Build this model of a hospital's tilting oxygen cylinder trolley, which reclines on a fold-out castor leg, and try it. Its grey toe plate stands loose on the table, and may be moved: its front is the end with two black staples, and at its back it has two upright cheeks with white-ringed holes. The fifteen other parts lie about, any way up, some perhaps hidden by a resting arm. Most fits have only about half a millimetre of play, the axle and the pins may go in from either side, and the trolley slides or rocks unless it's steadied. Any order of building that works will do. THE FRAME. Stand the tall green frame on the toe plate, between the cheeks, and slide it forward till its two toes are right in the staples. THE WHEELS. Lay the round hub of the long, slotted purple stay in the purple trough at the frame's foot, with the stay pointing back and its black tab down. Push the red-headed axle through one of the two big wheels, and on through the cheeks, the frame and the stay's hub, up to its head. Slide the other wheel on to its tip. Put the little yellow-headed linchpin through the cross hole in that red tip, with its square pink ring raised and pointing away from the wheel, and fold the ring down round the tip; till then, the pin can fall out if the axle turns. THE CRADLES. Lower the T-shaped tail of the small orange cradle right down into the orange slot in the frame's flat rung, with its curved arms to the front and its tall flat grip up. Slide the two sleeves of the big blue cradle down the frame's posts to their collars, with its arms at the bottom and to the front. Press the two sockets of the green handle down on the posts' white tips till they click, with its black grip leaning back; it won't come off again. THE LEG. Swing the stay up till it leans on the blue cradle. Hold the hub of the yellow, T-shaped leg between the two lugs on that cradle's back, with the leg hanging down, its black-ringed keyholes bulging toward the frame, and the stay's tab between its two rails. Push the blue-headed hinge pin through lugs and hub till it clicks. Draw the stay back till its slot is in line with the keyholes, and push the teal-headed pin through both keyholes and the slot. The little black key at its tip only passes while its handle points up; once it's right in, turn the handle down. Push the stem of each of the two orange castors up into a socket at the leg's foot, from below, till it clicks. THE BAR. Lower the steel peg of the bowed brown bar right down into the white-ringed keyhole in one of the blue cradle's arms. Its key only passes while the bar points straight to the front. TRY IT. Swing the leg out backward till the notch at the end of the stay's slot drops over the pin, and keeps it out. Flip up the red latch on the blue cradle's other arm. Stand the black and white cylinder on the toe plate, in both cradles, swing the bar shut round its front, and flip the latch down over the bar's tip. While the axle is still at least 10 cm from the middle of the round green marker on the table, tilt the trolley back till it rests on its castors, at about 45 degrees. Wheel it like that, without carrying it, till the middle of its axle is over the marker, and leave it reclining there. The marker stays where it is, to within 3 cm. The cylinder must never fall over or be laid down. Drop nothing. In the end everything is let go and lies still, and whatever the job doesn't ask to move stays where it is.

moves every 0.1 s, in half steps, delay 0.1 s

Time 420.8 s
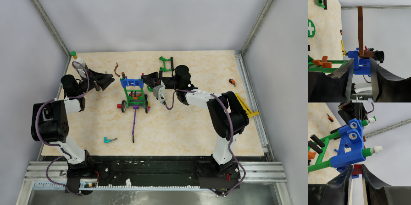C561 R475681386400500503501409541015 L440684394576500565500400499029

R496504497506502499500
R496504497506502501500
R498504498
hold
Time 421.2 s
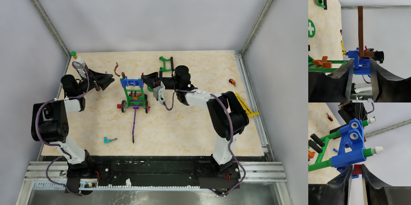C561 R475681386400500504502408538015 L440684394576500565500400499029

hold
hold
hold
R500500500
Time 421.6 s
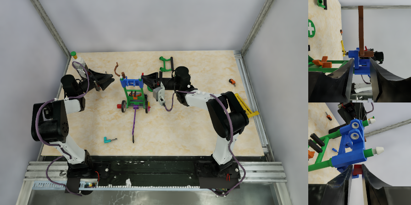C561 R475681386400499504502407538015 L440684394576500565500400499029

R502500500498498500522
R500500500498498500522
R500500500498498500517
R500504500
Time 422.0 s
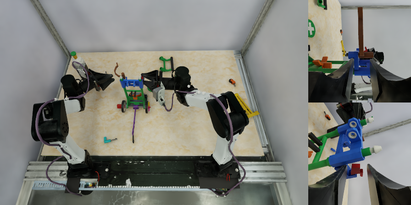C561 R475680386400499505503407536035 L440684394576500565500400499029

R500506500
R500506500
R500506500
R515504496
R526502492
R532502489
R529500487
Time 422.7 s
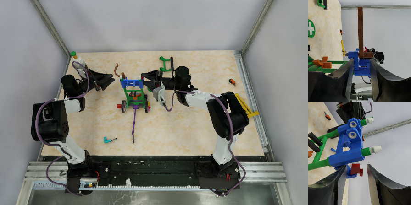C561 R476680385400499504502407537036 L440684394576500565500400499029

R527498486
R525498486
R525500484
R527500486
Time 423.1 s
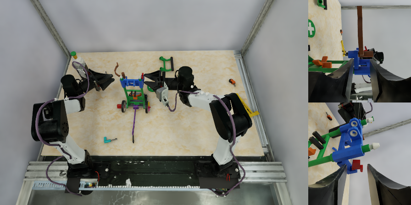C561 R479680384400499504502407537036 L440684394576500565500400499029

R527498486
R525498486
R518500489
R512500492
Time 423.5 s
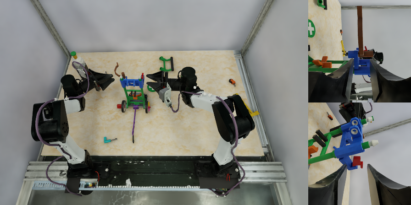C561 R482679383400499504502407537036 L440684394576500565500400499029

R507502493
R507502493
R509502493
R507502495
R507498497
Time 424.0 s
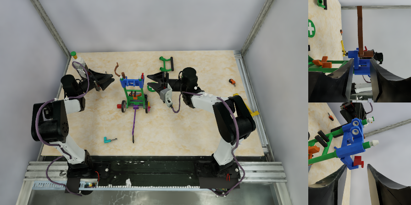C561 R483680382400500503502408538036 L440684394576500565500400499029

R502498500
hold
hold
hold
L498480489501500504519
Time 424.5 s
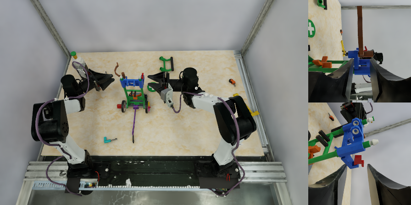C561 R483680382400500503502408539036 L440684394576500565500400499029

L495462479503500509519
L489440472506496515513
L486418465511496520500
L480422474508492526500
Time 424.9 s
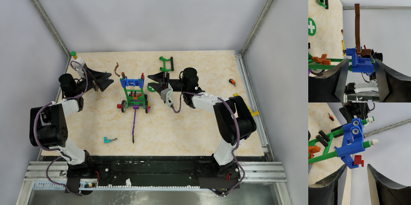C561 R483680382400499503502408539036 L438681392575503566503400500048

L476438488503490529500
L467458503497486532500
L462474510492482535500
L455480515489478541500
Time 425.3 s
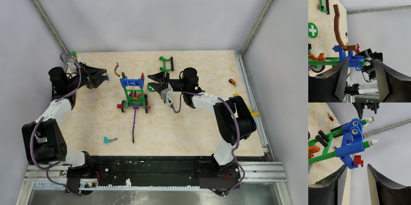C561 R483679382400499503502408538036 L434670391570511571518402498048

L451478516490476545500
L447474515490474549500
L443474513489472551500
L441474512489470553500
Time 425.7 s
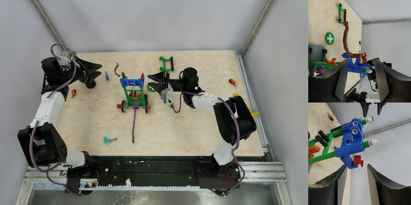C561 R483679382400499503502408538036 L428667395559526577535406505048

L441476512489470553500
L439480514489470553500
L439482516487470553500
L438488520485470552500
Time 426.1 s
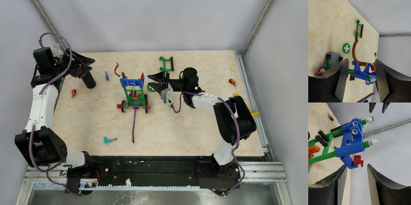C561 R483679382400499503502408538036 L417661399536541584557419515048

L438488520485470552500
L443488523487476555500
L445486525488478557500
L448484530490482559500
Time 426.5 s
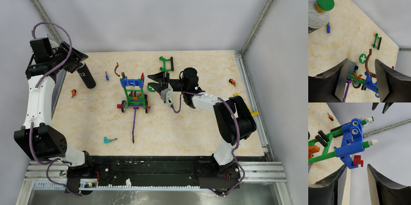C561 R483679382400499503502408538036 L408659403513552584571436528048

L448486532492484561500
L450484534494486562500
L447482536494488562500
L447478538496488562500
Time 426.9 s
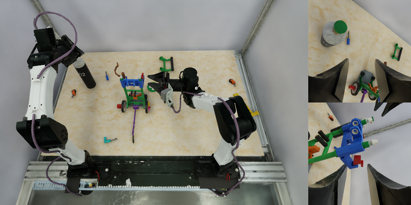C561 R483679382400499503502408538036 L403659409496557582583456535048

L447474538496488562500
L449476536496488560500
L456476533497490554500
L461476526498490546500
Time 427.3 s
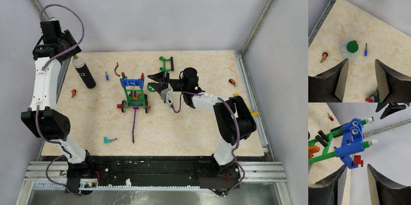C561 R483679382400499503502408538036 L396659415477556580590480540048

L472484520500494535500
L481486515504496525500
L489486514507498517500
L493488517508498512500
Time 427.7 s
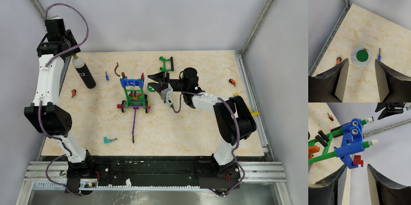C561 R483679382400499503502408538036 L391660417466555577590496543048

L497498516507498509500
L497500516507498507500
L499504518507498507500
L502500514507500505500
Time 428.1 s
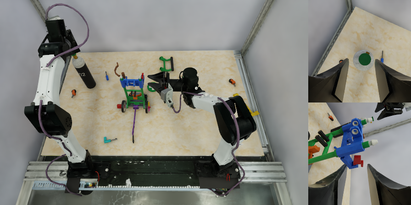C561 R483679382400499503502408538036 L389661418464553577590499544048

L502492514507500505500
L504488513508500503500
L504484511508500503500
L505486509508500503500
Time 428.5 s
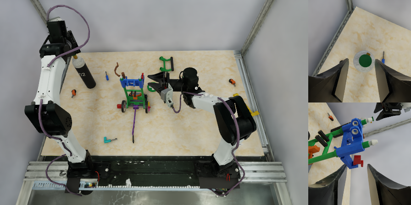C561 R483679382400499503502408538036 L389662419463553577590499544048

L505486509506500503500
L505488509506500503500
L505492505
L503494505
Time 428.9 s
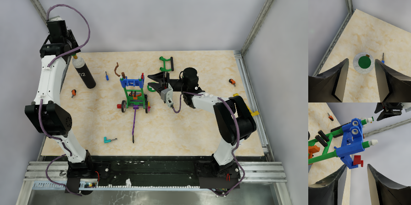C561 R483679382400499503502408538036 L389661420463551578590500544048

L502496502
hold
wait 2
L504506501500516500500
L508512503500530500500
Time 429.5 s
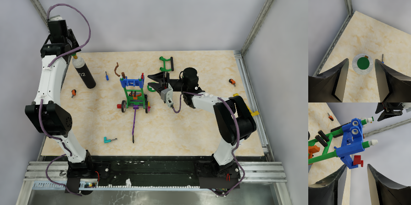C561 R483679382400499503502408538036 L389660420462550578590500543048

L511518506500546500500
L512510502502554498500
L510492502506558499500
L516480501511562498500
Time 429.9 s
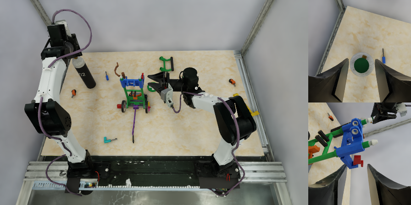C561 R483679382400499503502408538036 L390669422478554581597501525048

L520478499512552498500
L521484497512540498500
L519486497511528498500
L515480496511520498500
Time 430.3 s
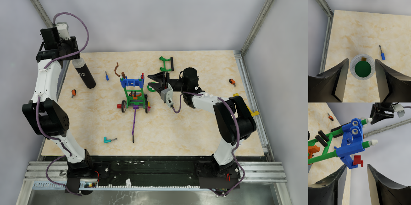C561 R483679382400499503502408538036 L391672423495554584600501506048

L507478497511512498500
L501484496509508497500
L497492493507506497500
L497488491507504497500
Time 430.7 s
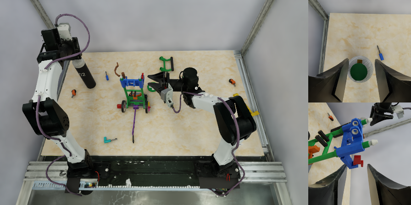C561 R483679382400499503502408538036 L392672424498552585600501502048

L497484491507504497500
L499480492507504497500
L500476490507504497500
L500476490507504497500
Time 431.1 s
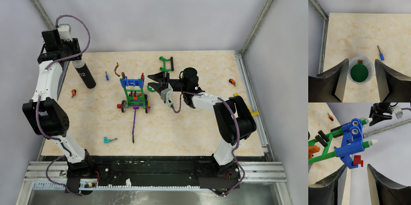C561 R483679382400499503502408538036 L392673425498552585600501502048

L500478490507504497500
L500478490505504497500
L499478492
L503484494
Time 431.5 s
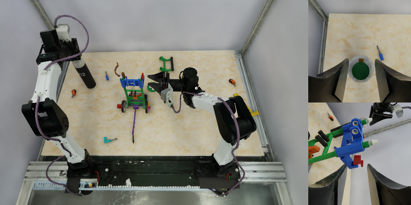C561 R483679382400499503502408538036 L392671424499551586600499501048

L502494498
hold
hold
hold
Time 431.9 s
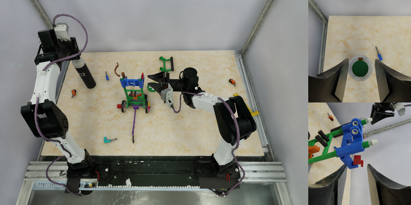C561 R483679382400499503502408538036 L392670423500550587600499500048

hold
L500498500500500500465
L500494502502500500465
L502482500502500500475
L502468500502500500489
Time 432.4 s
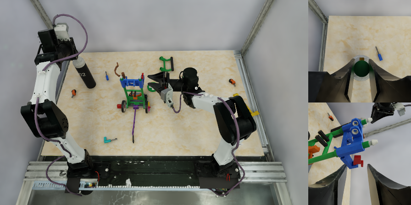C561 R483679382400499503502408538036 L392670423500550587600499500025

L502456500502500500489
L502442502502500500489
L500430510508500501490
L497420518512500502490
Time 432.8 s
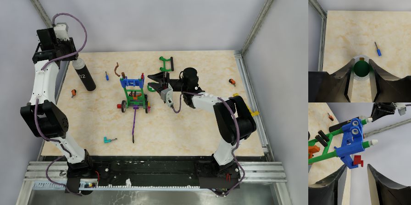C561 R483679382400499503502408538036 L392669421501554584600498500025

L499432520514500502490
L499448520514500502490
L499464518514500502490
L499470518512500502490
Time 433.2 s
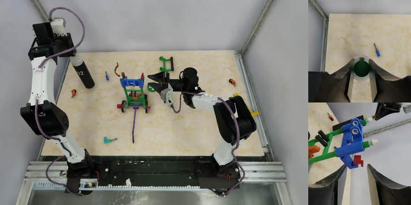C561 R483679382400499503502408538036 L392663421501554584600498500025

L499468520514500502490
L496466522514500502490
L496466522514500502490
L496468522514500502490
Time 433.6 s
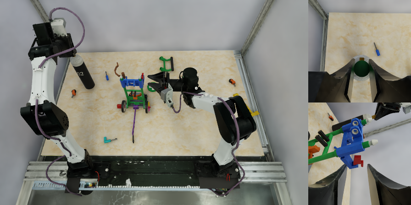C561 R483679382400499503502408538036 L392663421501554584600498500025

L497472516512500502490
L500478512510500502490
L501484508506500501490
L499492504
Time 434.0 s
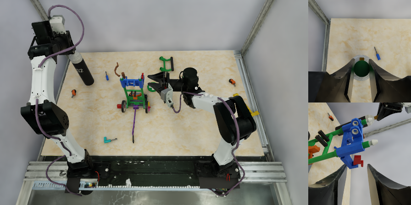C561 R483679382400499503502408538036 L392660423500550587600499500025

hold
hold
L502504498
L502504498
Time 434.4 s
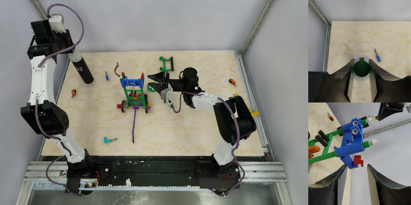C561 R483680382400499503502408538036 L392659423500549587600499500025

L500504498
L500504498
L500504498
L500504498
L500504498
L502504498
R502516514504506499500 L524502504
R501532531508510499500 L547500510
R502554549512516498500 L567502513
R506564562518522499500 L583500514
R509546556520522499500 L567498509
R511538557526524500500 L557494510
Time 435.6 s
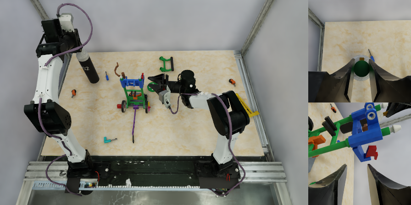C561 R483690388400502509501407537036 L403660425503550587600500496025

R510534559528524501500 L551494511502492498490
R507528554528522503500 L541494509502492500490
R510532552524522500500 L553496509500492500490
R510526548524520502500 L569496514500494498490
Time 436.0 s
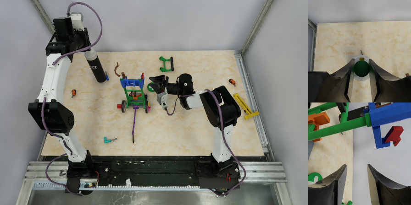C561 R483701396402503519503405530036 L413660427504550587600500496025

R508504536524516502500 L553494511500492498490
R508492526520510503500 L558496508500492498490
R506480513514506502500 L558500506498492498490
R505474509512504504500 L538498504498490500490
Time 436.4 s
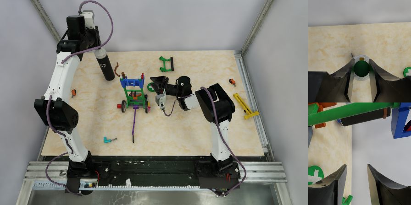C561 R484704400403502524504403524036 L425660429506549587600499494025

R505480507510504504500 L548498506498490500490
R505482505508504503500 L558500506498490500490
R504484503506502503500 L542500501498490502490
R504490503 L555502501496492499490
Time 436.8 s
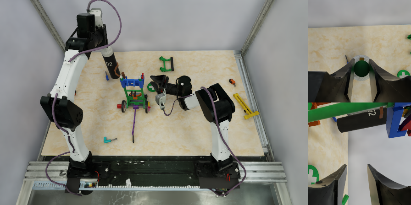C561 R484703400403501525505402521036 L433659431506548587600499494025

R502494500 L559504500496492499490
R500496500 L540502501496490501490
L549504498498492502490
L558506491496494501490
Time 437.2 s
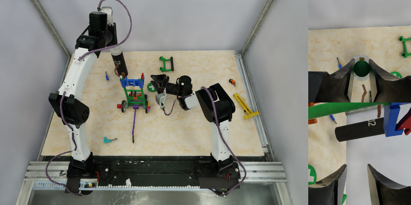C561 R484702401403500526505402520036 L443659433507548587600498493025

L538504490496492501490
L550504480496500501490
L554508466496504501490
L536506469
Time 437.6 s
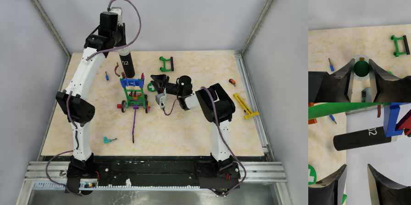C561 R484702401403500526505402520036 L454660432510549587599497490025

L536510453497508504490
L537514435497514504490
L532514420497518504490
L530486416504520499490
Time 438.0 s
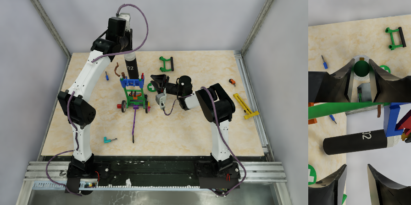C561 R484702401403500526505402520036 L461667427513554583599499485025

L528454428513520496490
L520460439513518496490
L514472452512514498490
L507482461510510500490
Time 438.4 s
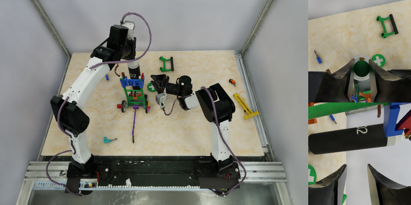C561 R484702401403500526505402520036 L466668417523553582597498474025

L504486466508508499490
L503480470508508499490
L501476470508506499490
L501480468508506499490
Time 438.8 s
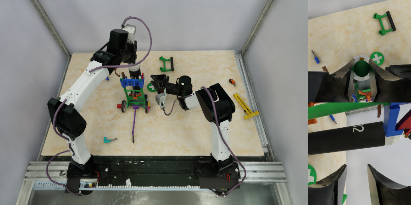C561 R484702401403500526506402520036 L466669415525553581596498472025

L502484466506506499490
L502486466506506499490
L501488470504506499490
L500488474
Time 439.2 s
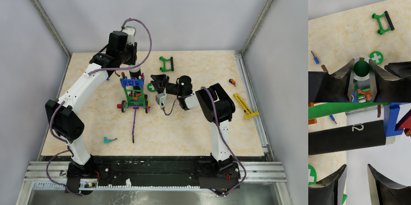C561 R484702401403500526506402520036 L467669413526551582596498470025

L500488478
L500488478
L500488478
L499488480
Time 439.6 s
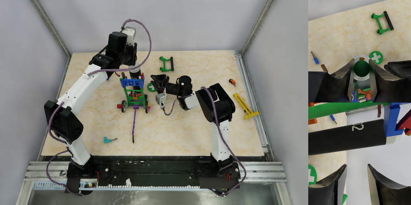C561 R484702401403500526506402520036 L467669411527550582595498469025

L500488488
L497490495
L494496501
L493500503
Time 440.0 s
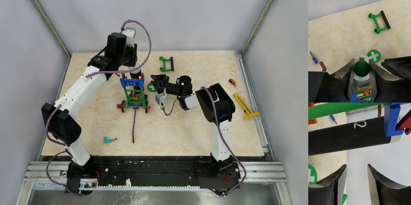C561 R484702401403500526505402520036 L468667410529549582595498468025

L495502503
L495502503
L496502501
L496502501
hold
L498504502498498502490
L498506502
L498506502
L498504502
L498504502
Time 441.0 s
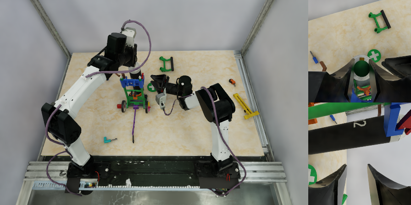C561 R484702401403500526505402520036 L467668409529550582595498468025

L498504502
L498504502
L500504502
hold
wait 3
